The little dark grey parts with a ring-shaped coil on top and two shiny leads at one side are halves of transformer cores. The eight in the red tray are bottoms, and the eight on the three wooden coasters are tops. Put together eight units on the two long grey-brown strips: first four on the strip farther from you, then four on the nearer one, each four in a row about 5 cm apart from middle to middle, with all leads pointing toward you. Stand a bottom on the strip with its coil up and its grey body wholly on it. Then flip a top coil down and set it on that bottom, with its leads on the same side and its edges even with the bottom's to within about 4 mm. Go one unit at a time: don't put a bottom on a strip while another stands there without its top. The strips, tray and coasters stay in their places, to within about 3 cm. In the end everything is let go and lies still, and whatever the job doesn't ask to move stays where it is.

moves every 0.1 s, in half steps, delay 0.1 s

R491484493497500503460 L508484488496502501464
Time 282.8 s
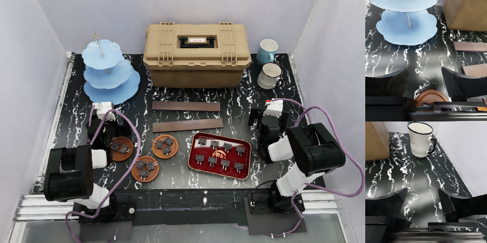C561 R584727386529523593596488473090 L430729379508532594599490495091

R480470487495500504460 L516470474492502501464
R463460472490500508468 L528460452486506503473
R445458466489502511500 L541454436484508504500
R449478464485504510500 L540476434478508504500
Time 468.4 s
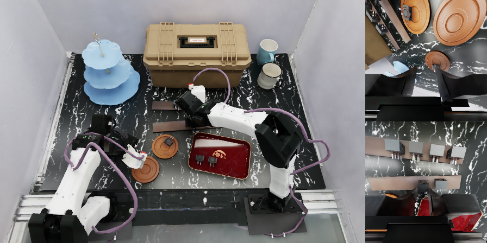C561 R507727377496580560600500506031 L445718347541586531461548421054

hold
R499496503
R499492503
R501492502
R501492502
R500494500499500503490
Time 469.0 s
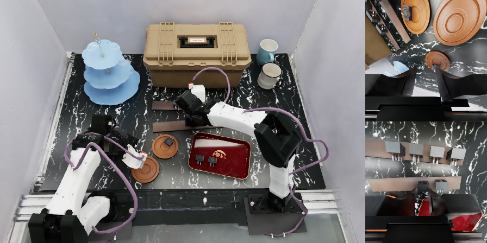C561 R507727378496580560600500506031 L445718347541586531461548421054

R499496498
R499498496
R498500494
R498500494
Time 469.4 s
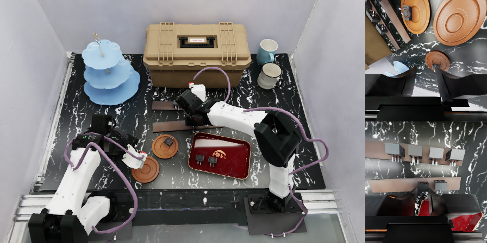C561 R507727378496580560600501505031 L445718347541586531461548421054

R498498494
R498498494
R498498494
R498498494
R498498494
R498498494
R498500494
R498500494
R500500494
R498498494
R498500494
R500500494
R500500496498500501517
R500500496498500501517
R500498496498500501515
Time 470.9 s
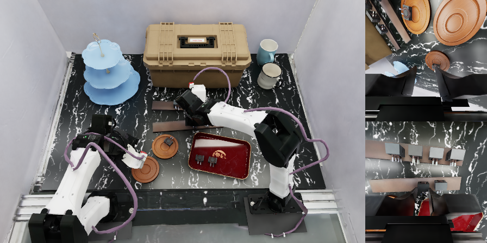C561 R507728378496580560600502505045 L445718347541586531461548421054

R502496499
R503496501
R503496501
R503496501
R503480501504498499500 L494500502495496504500
R501464504506498500500 L487500505490494506500
R501450504507498501500 L471506509479488513500
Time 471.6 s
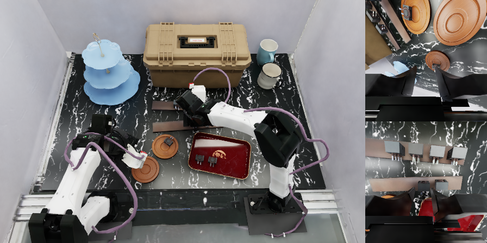C561 R507728378495580560600502506047 L445717348541586531461547421054

R501440508510498503500 L455514507469482519500
R499438509508498503500 L437526504460478525500
R497442510507498501500 L425534502457476528500
R502446499506500500500 L426538498455476529500
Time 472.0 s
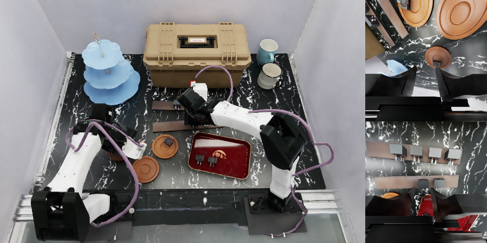C561 R507722377494579561600504506047 L439719352533592521464533413054

R509450486504504499500 L429538494454476529500
R522460459504510499500 L444536488461480526500
R531468438504516500500 L453536484467482524500
R528480441504514499500 L467528477477488518500
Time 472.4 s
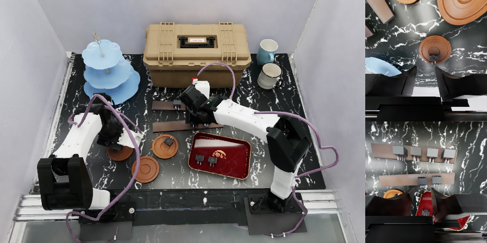C561 R509716374494579561600505503047 L432725355523597508470515406054

R535496432503516497500 L475522476484492513500
R539506435502518495500 L483518479489494511500
R545514424502518495500 L485520480490494508500
R544510417502518495500 L487524479490496508500
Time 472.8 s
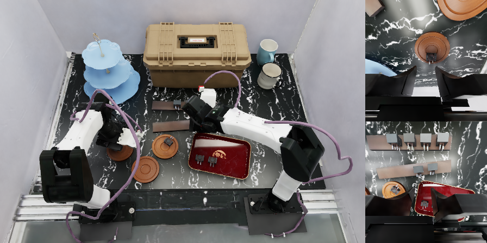C561 R514717362498580560600505497047 L430726355520598505472511405054

R545508419505520496500 L488528477490496506500
R547510423505520496500 L490530476490496506500
R547518425505522496500 L490526474490496506500
R547518434504522494500 L490524474490496506500
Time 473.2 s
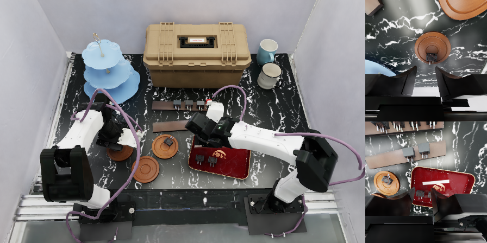C561 R519719349501580560599506490047 L430728355519598505472511405054

R542516444504522494500 L490520474490498506500
R533512465504516494500 L491520471490498506500
R529516475506514493500 L491520471488498507500
R527518481506512493500 L491520471488498507500
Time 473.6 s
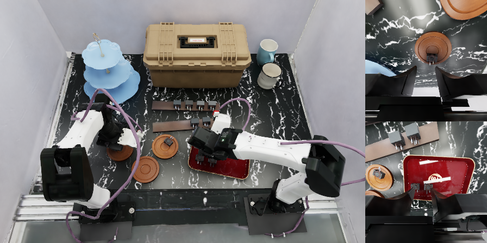C561 R523721342505581559598507483047 L430728355519598506472511405054

R523520482506510493500 L492516475490498506500
R520516485506508493500 L493508483493498503500
R517514495508504493500 L496504491
R513514501508502493500 L500500494
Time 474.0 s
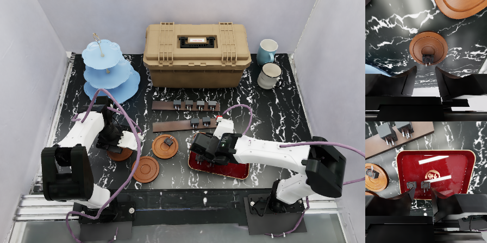C561 R524724339507581558597507479047 L428730353517599503473507404054

R512516504508502493500 L500500496
R507516506508500493500 L500500496
R505518507509500494500 L500500496
R503516507508500493500
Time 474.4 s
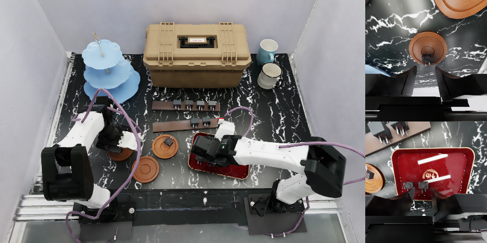C561 R526726339508581558597506478047 L428730352516599502473507404054

R504512505508500493500
R502508506508498493500
R502508506508498493500
R505508507505498491500
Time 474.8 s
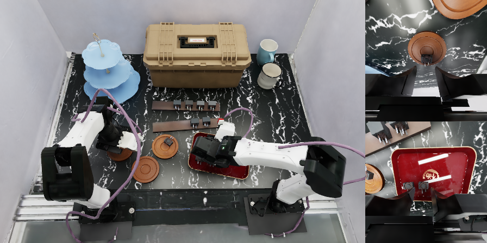C561 R526727339508581558597507478047 L428730352517599501473506404054

R505508507505498491500
R506506504505498491500
R503504503504498494500
hold
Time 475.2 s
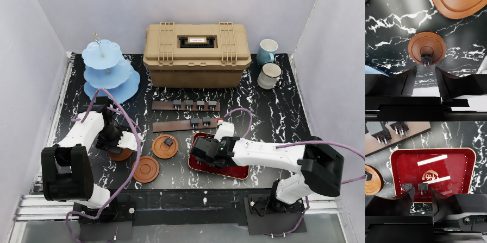C561 R526727339510579560598505478047 L428730352517599501473506404054

hold
hold
hold
hold
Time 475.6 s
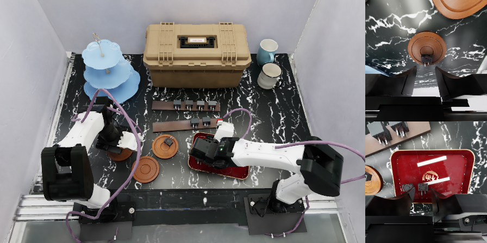C561 R526727340510579561598504478047 L428730352517599501473506404054

R501510497497502499505 L503508501499502498500
R501518497497504497505 L503516501497502499500
R500524496497506497500 L503522501495504498500
R499524496496506500500 L503526501495504498500
R498518494496506501500 L503522503497504497500
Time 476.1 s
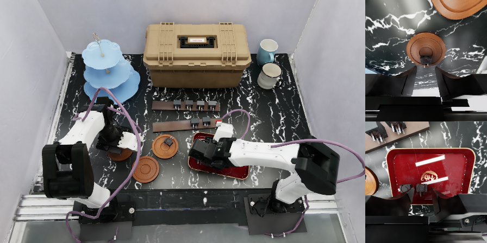C561 R527731339513579559597501478051 L428733351517599498473503404054

R494514496497506503500 L504520505499506496500
R493516494497508503500 L504520505499506496500
R493512494497506503500 L506516504499506496500
R495512493497506503500 L506514504
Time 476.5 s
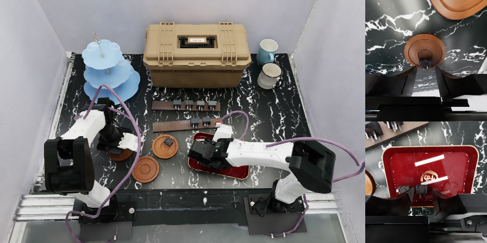C561 R526733339515580559597500476051 L428735351517598495472500404054

R495510493497506503500 L506512504
R496508495497504503500 L506510504
R496506495 L506508504
R496502495 L506506504
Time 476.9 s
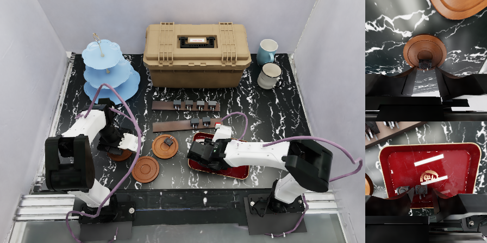C561 R526734339515580559597500475051 L428736351517598495472500404054

R496500495 L506504504
R496500495 L506504504
R496500495 L506504504
R496500495 L505504502
R496500495 L503504501
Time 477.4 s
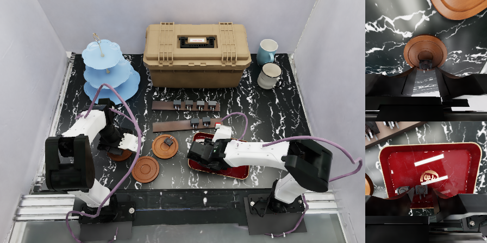C561 R526734339515580559597500474051 L429737352518598495471501404054

R496500495
R496500495
R498500494
R499500496
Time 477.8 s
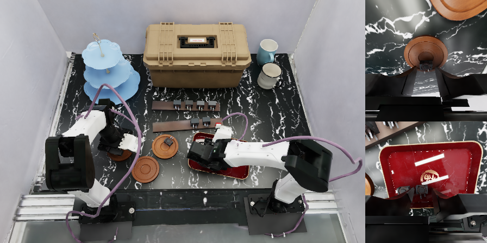C561 R526734339515580558596501474051 L429737352518598496470501405054

hold
hold
hold
hold
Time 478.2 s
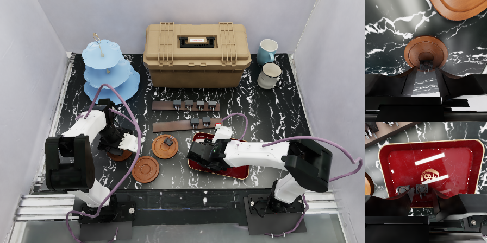C561 R526734339515581557596501474051 L429737352518598496470501405054

R500498500500500500469 L500500500498500501466
R500498500500500500469 L500500500498500501466
R500498500500500500477 L500500500498500501474
R501498502500500500490 L500498500500500500490
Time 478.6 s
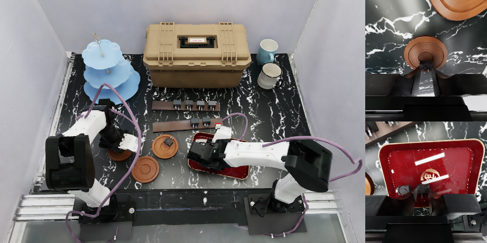C561 R526734339515581557596501474031 L429737352518598495470501405031

R501498502502500499490 L500498500500500500490
R500498500500500500490 L500498500500500500490
R501482502503498501490 L498484501503498501490
R500466504505494502490 L496470501508496503490
R500454504506492504490 L494458502510494503490
R498444505507492506490 L493448505512494504490
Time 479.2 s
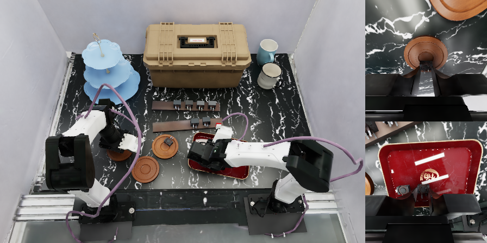C561 R526732338514580558597502474031 L429737351518598495470501405031

R495446504506492504490 L492444507512494504490
R495452504504494500490 L493446509510494504490
R490456513504492499490 L496452510512488502490
R483458522503490497490 L499458507511482500490
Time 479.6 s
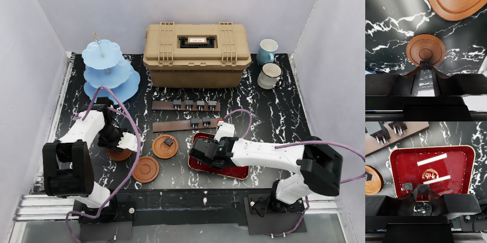C561 R526726339511580559597505476031 L429732351518598498471503404031

R468458543504486499490 L507460508516468496490
R454460564503484497490 L516462509520458490490
R465476557502486495490 L517466510518462491490
R458486562500484496490 L522474511519462488490
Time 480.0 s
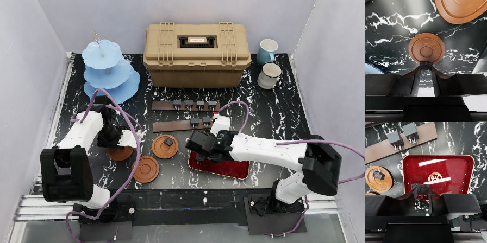C561 R520720345508579561598505481031 L429728351520598505486508401031

R454488562501482497490 L527482509516464485490
R442484571502482499490 L531486507516464485490
R432482583503482503490 L534480510517462483490
R430484584503482503490 L537478511519460482490
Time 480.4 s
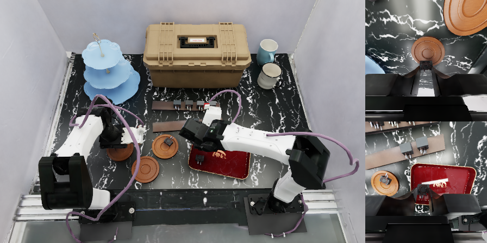C561 R514719352506580560599502487031 L432727350523597511502511401031

R435484580503482503490 L535480512518462480490
R434486583503482503490 L535480512517460478490
R432488583503482503490 L536480514516460476490
R436488582503482503490 L535478516516462476490
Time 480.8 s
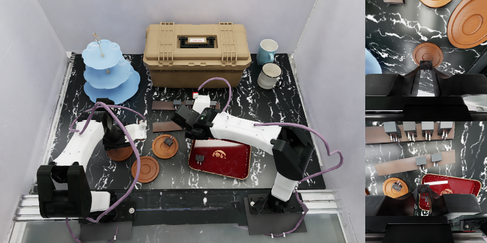C561 R506717362503580560600501494031 L435726350527594519520514403031

R435492584505480502490 L541476516517460474490
R435494584505478502490 L543474517518456469490
R449494566505482502490 L536478516516466474490
R458508556504484505490 L540476519516464470490
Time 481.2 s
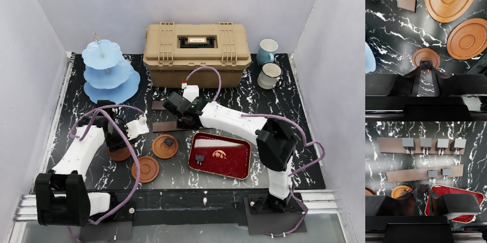C561 R497717372499580560600501501031 L440725349532591528538514409031

R469520545503488503490 L542474520514462466490
R473530539504490505490 L549474519515458462490
R476538536507494506490 L551468520517456457490
R481536527507496508490 L554466521516456453490
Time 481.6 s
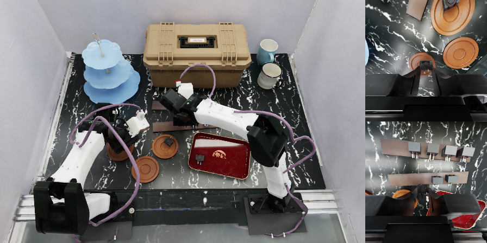C561 R495722375497581559600500505031 L444724349538586535556509418031

R486536523507496506490 L554466521515456451490
R490538519504498505490 L555464523511458448490
R490538519501500504490 L555462523511460448490
R492530518 L545464525511472459490
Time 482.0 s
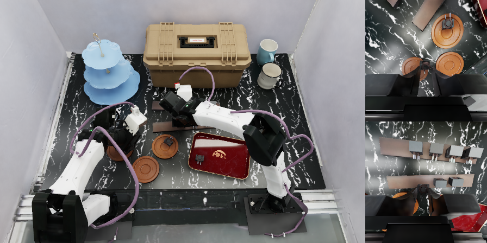C561 R494726375496580560600500506031 L450723348545577544573497431031

R493526516 L542464524512476461490
R493524516 L540464525513478462490
R493522516 L539466521511480463490
R495522515501500504490 L532466521512486471490
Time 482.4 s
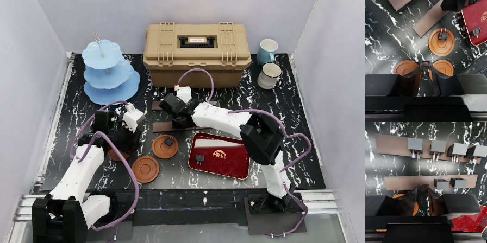C561 R494728376496580559600500506031 L455722348550571549579484441031

R494520513 L531464524513488473490
R494520513 L530466522513488473490
R496520512501502502490 L532466520512488471490
R497522514 L532464520513488469490
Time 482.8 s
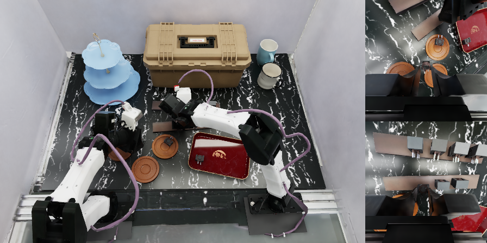C561 R494729376496581559600500506031 L457722348554567552581475447031

R497520514 L526464522514492475490
R497516514 L521466520516494481490
R495512515 L515468520516498487490
R495510515 L512472519516500491490
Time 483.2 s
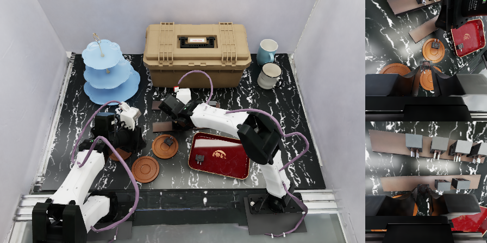C561 R494731375497581559600499506031 L460721348557563553581468451031

R496510517 L509472518517500493490
R498510516 L507474519517500495490
R496508512 L507476517516500496490
R497506510 L505482513512500497490
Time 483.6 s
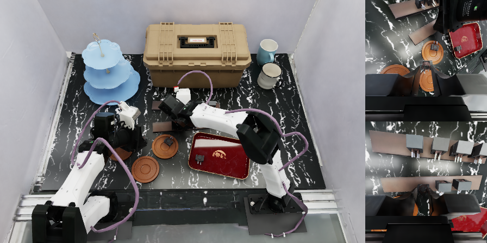C561 R493731376497581559600500506031 L460718350558559556581469450031

R500504504 L504490509506502498490
R501502502 L503498503
hold
hold
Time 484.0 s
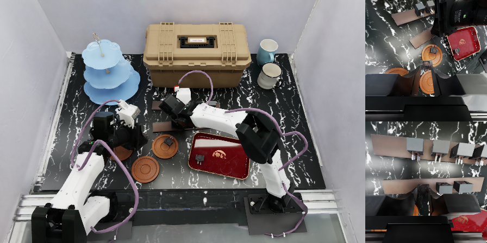C561 R493732377496580560600501505031 L461717351559556558580469449031

hold
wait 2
R501500497498500501517
R502500499498500501517
R502500499498500501515
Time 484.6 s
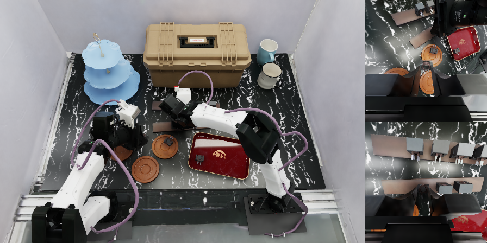C561 R493732377496580560600501505045 L461717351559557558580469449031

hold
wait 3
R500478500503498501500 L502496499499496496490
R499456503505496502500 L506492500497494488490
R499438503507496501500 L515486500494490474490
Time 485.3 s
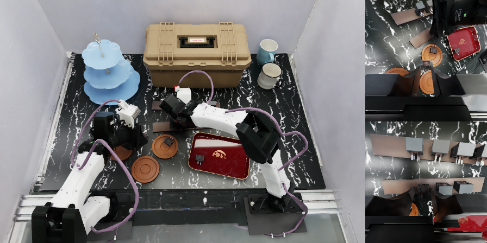C561 R493732377496581559600502505047 L461717351559557557580468449031

R499420503507496501500 L523482499491486463490
R498408505508496503500 L530476501490484454490
R493402509509498505500 L538470502491482450490
R496408506507498512500 L540462508490484448490
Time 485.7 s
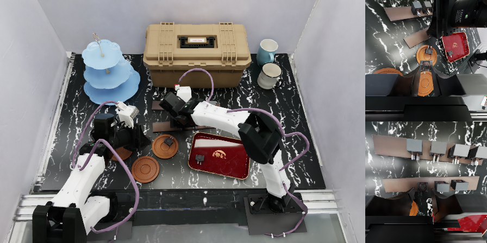C561 R493727377495580559600501506047 L466717349565551557576452457031

R498420501503498518500 L542458509491484445490
R500430494500496532513 L543456511488486444490
R500438489496496545513 L544460508486490443490
R498448484495494556509 L546462507484494444490
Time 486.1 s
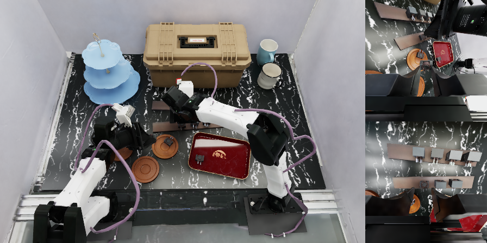C561 R495720376489581558599510506059 L472714349571539559565432467031

R484446487496494564500 L543464506481496443490
R471442488497494568500 L543464506482498445490
R463438489499494572500 L543460506482500445490
R461436488499494574500 L543458506483502447490
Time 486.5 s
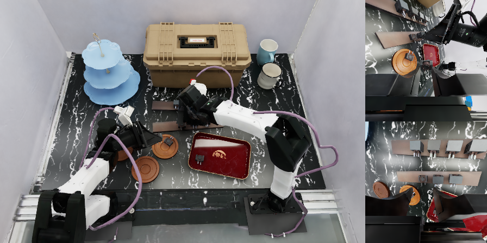C561 R498717373469579553594533505059 L478713349578529555546414479031

R463436489498494574500 L543458504483504447490
R464432491498494574500 L542458503481506447490
R464430491500494575500 L540458503481508447490
R463428489500494575500 L536456503480510450490
